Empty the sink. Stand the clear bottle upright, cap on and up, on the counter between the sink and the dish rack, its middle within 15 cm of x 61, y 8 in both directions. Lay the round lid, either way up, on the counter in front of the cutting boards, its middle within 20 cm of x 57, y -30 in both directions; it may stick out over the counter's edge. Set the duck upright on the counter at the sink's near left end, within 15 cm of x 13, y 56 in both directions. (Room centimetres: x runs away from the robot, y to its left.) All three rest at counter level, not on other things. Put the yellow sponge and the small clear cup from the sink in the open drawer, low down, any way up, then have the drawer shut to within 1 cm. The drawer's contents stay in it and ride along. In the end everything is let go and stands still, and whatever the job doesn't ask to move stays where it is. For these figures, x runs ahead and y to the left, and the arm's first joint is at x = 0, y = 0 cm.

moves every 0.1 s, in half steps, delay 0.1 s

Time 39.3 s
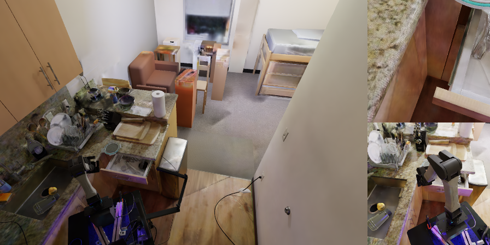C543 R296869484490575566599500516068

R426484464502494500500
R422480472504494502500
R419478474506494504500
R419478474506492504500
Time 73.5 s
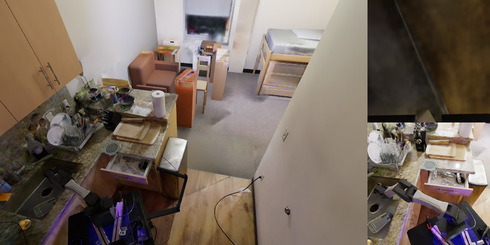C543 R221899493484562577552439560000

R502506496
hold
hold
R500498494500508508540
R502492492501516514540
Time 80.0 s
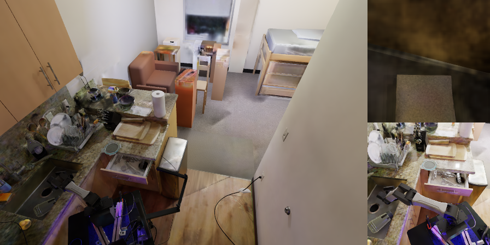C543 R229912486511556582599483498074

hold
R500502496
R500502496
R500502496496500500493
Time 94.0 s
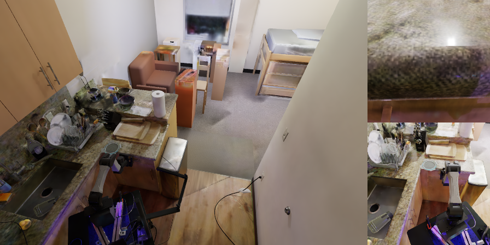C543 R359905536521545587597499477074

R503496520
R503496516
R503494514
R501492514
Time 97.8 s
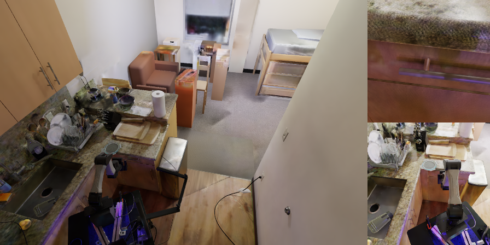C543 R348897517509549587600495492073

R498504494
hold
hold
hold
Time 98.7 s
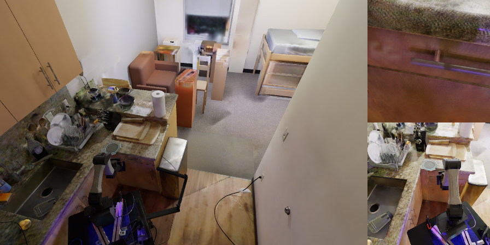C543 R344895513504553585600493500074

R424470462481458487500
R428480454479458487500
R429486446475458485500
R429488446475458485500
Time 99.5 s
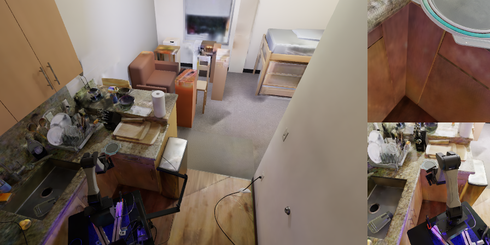C543 R318881503475565572588484545074

R433488437475456483500
R433486441475456483500
R431482449477458485500
R432476453479458485500
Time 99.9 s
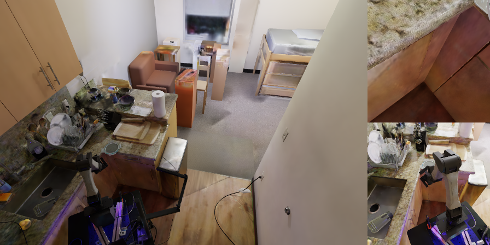C543 R306876495465574557574484566074

R432476453481458487500
R433476449481456485500
R433480447481456485500
R433480447481456485500
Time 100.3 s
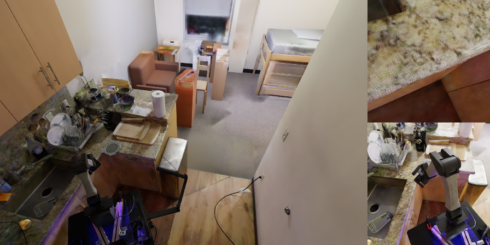C543 R294871488458580543556485582074

R433482449481458485500
R433482449481458485500
R431486449483458485500
R431492449483458485500
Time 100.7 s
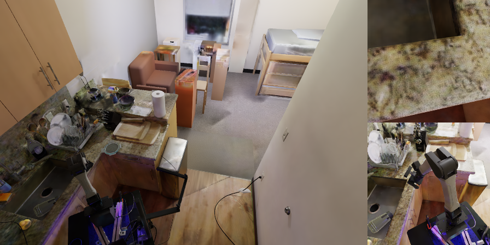C543 R281866481455585527534488593074

R433502447483458485500
R435514445481458483500
R439526443481460481500
R439530441481460479500
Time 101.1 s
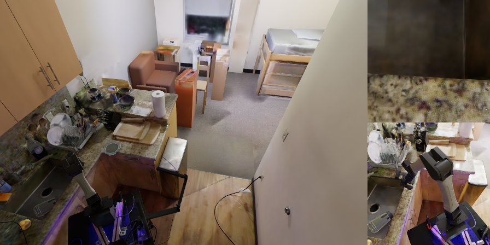C543 R267861475454588514511491599074

R439530441483460479500
R437530445483460481500
R439530445485460481500
R441532447485460483500
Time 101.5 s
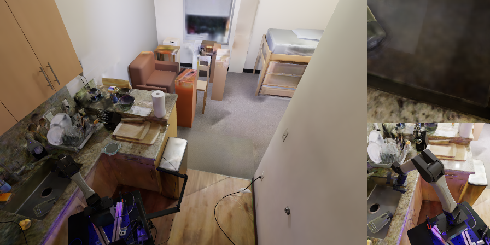C543 R254862467459591499489496599074

R443536445485458483500
R443540443487458483500
R445544441487458483500
R447548439489458483500
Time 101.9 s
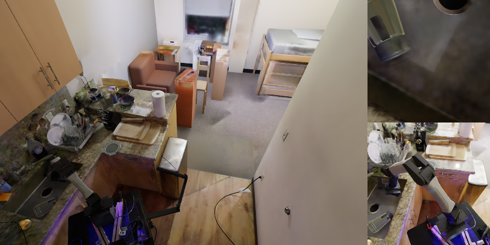C543 R241863460465593487467500594074

R451556440489460483500
R457562440489460483500
R467576444489464483500
R479582447491470484500
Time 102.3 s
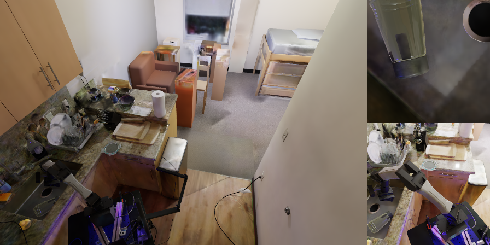C543 R230867451473594478447505585074

R490582454493476484500
R494574464493482486500
R495556480496488492500
R495550488498492494500
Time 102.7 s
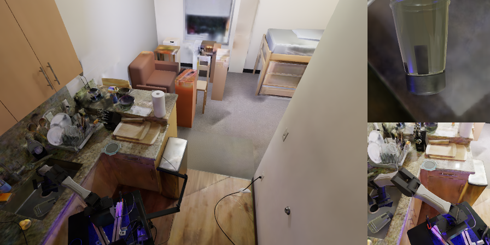C543 R226875443482594473436510577074

R499550490498496496500
R498554494
R500558494
R498558494
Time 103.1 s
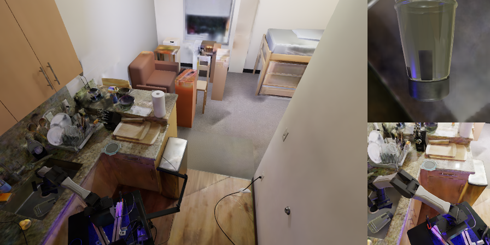C543 R226877442484595472434511575074

R498558494498500498500
R498554494
R498554494
R500554494
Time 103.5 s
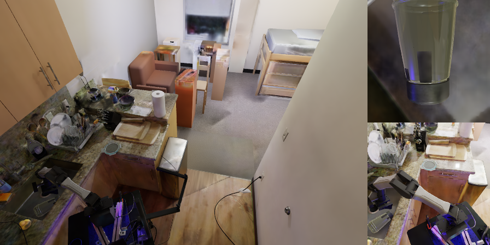C543 R225880441483594472434511574074

R500550494
R502546496
R502542498
R502540498
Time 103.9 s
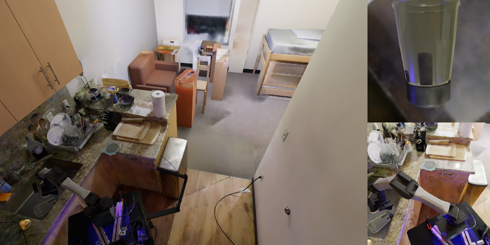C543 R225881441484594472434511574074

R502540498
R502540498
R504536498
R500522500
R494502502
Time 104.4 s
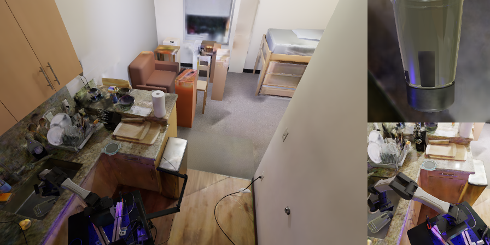C543 R226887440486594470434513574074

R490492505
R492490504
R496492502
R500494500
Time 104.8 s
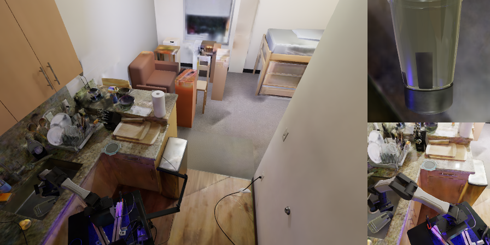C543 R225887440485594471434512574074

R500494500
R500496500
R500496500
R500496500
R500496500
R498524492500498498500
R495552482502496498500
R495558482
R501572478
R503576482
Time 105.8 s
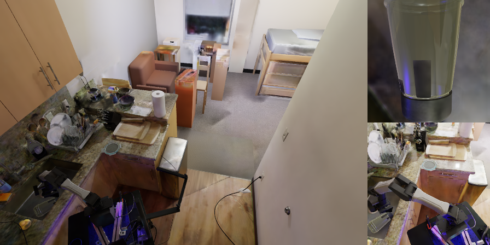C543 R223890439484594471433511573074

R503564490
R502552494
R500538498
R496532500
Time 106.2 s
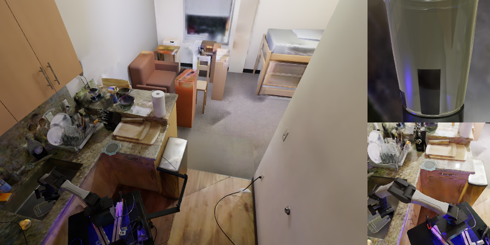C543 R224898436486594470433513573074

R498532498
R500534496
R504538494
R504540494
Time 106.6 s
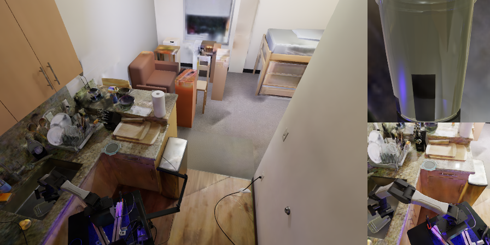C543 R222899436484594471433512573074

R506540494
R504538494
R504536496
R504536496
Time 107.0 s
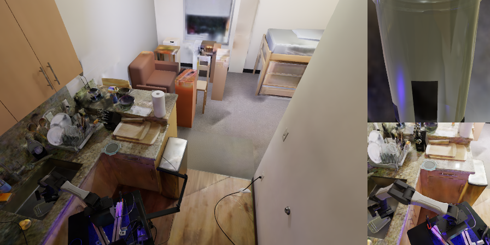C543 R222902435485594471433512573074

R504536496
R504538496
R504536496
R506534496
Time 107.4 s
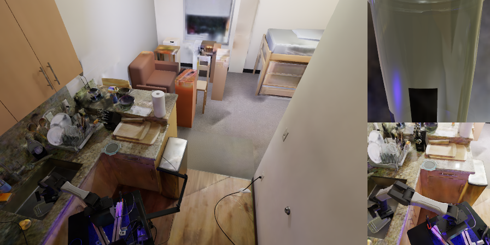C543 R221905434484594471433512573074

R508528496
R508524498
R508524500
R508524500
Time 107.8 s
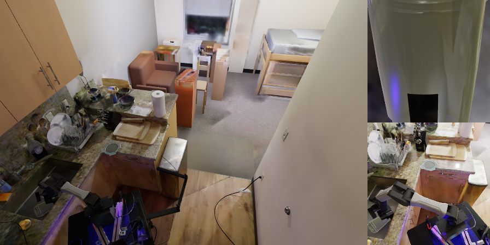C543 R221906434484594471433512573074

R510524499
R510524499
R510520499
R508514500
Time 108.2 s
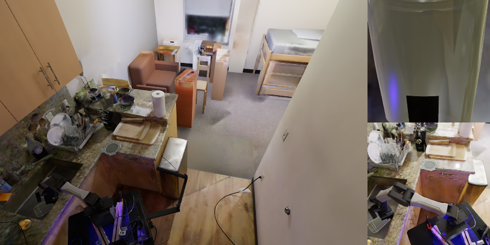C543 R222907434485594471433512573074

R504504502
hold
hold
hold
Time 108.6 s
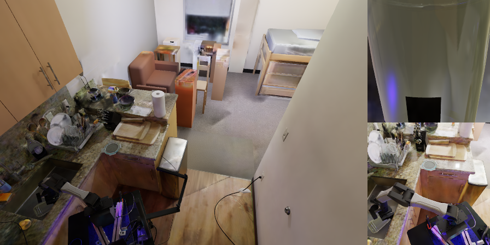C543 R222909434486595471433512573074

R500500500500500500495
R500500500500500500495
R502500500500500500491
R500500500500500500495
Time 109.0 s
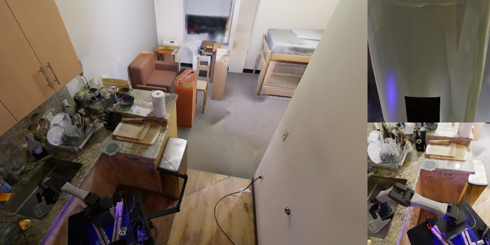C543 R222909434486595471433512573071

R500500500500500500495
R490484503500500502495
R482470507502500506505
R478436507502500508500
R476404507502500508500
R483362519508498506500
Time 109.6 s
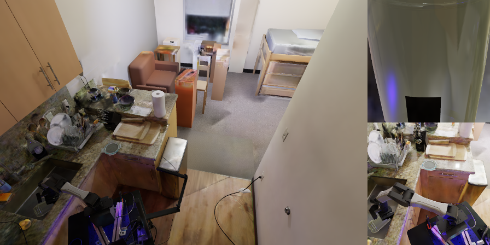C543 R223908434486595472433512574070

R487324529512498505500
R483346525510498507500
R502352542520494501500
R527364557530490492500
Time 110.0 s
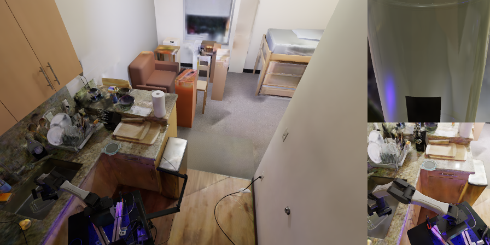C543 R221891437486596477433508574070

R554368575541488482500
R561358591547488480500
R544384574535490486500
R546386580537490486500
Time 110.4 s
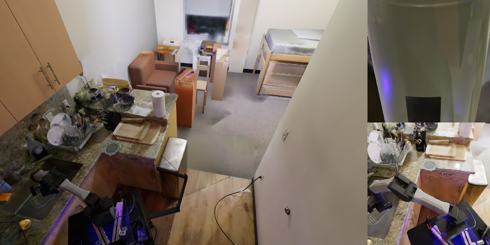C543 R227876445495600493430501572070

R553388587541490482500
R559376597547488480500
R562362607551486477500
R544384582539490486500
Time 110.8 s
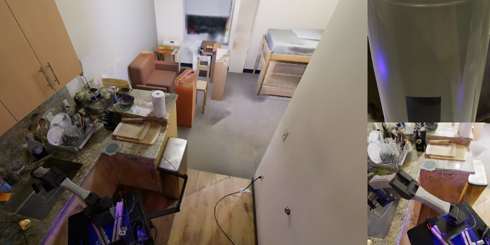C543 R234866456506599512427496568070

R546384584539490484500
R552386585541488480500
R561380595547488474500
R567370605551488471500
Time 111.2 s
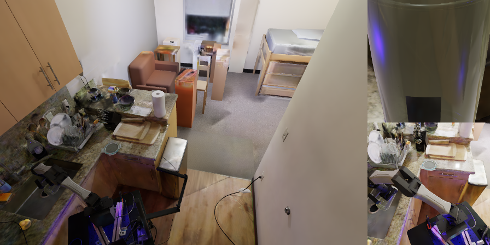C543 R240855468514594530423491563070

R550390580539492480500
R548394574535492480500
R546398570535492480500
R550396574539492476500
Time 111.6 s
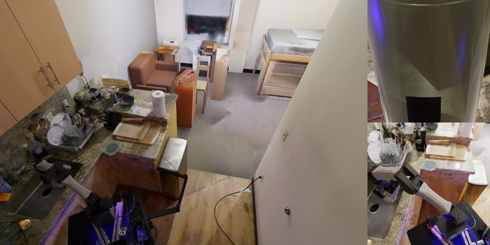C543 R248845480524585547420490559070

R554392579541492474500
R552388585543494474500
R550388586545494474500
R550388586547496472500
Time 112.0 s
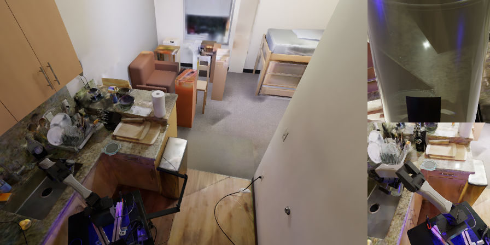C543 R255838490534573560417494555070

R552390583547496470500
R554394583548498463500
R558398583548502461500
R552412579548504463500
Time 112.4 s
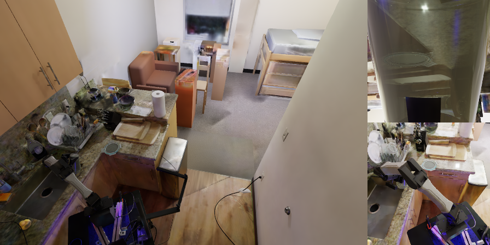C543 R262830502543555572415498553070

R544424572546506466500
R529438551537504474500
R516460531527504483500
R507482518519502489500
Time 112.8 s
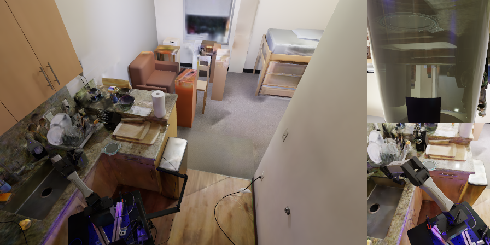C543 R269825512551536578416502554070

R505496510516502491500
R506508508512502491500
R508510508508504492500
R508508506506504494500
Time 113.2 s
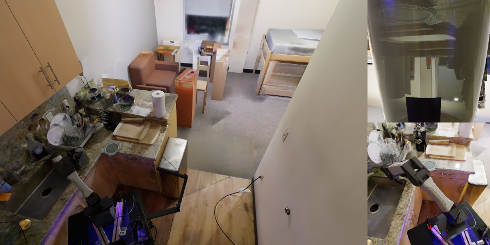C543 R269827513551530580416501554070

R508504506506504494500
R508496506508504496500
R508494506508504498500
R508494506508504498500
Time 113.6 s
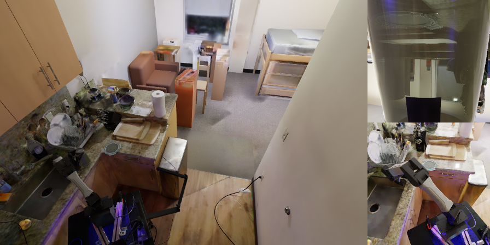C543 R269830513552530580416502554070

R510494505508504498500
R510492503506502496500
R510492503506502496500
R510492503504502496500
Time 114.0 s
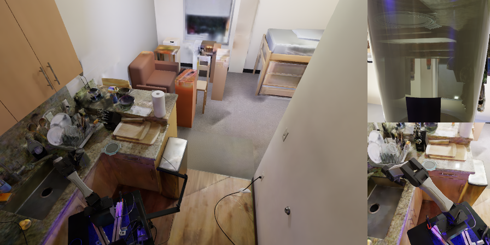C543 R268830513552529581416501554070

R510490503
R510490503
R510492503
R508492504
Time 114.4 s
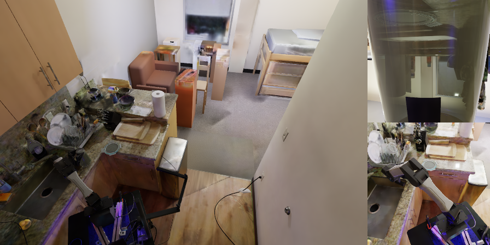C543 R269830513552527581416501554070

R506492504
R504492502
R500492500
R498492498
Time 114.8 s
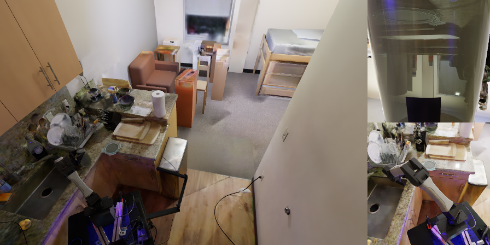C543 R270830514554526580417502555070

R498492498
R498492498
R496492498
R496492500
R496492500
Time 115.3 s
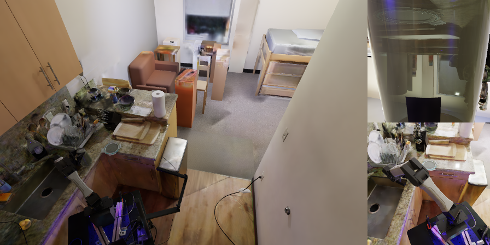C543 R270830514554526580417503555070

R496492500
R496494500
R496494500
R496494500
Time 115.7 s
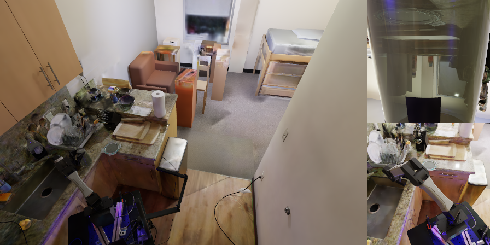C543 R270830514553527580416503555070

R496494500
R496494500502500502514
R498494500502500502505
R498494500
hold
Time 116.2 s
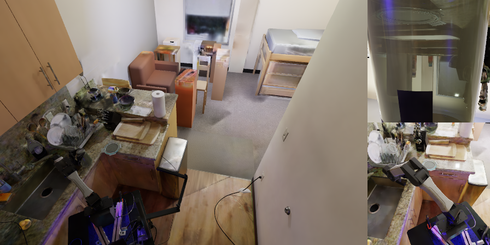C543 R270830514553527580416503555075

hold
R502508500
R502510500
R500510500
R500510500
R500508500
R500508500
R500508500
R500498500502500500500
R500486500502502502500
R491476486
R482466471
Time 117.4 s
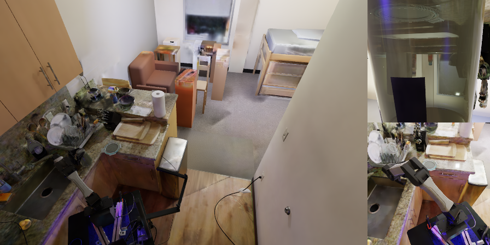C543 R270828514553527580416500555075

R474458453
R465460436
R464466428498500492500
R472480427495502488500
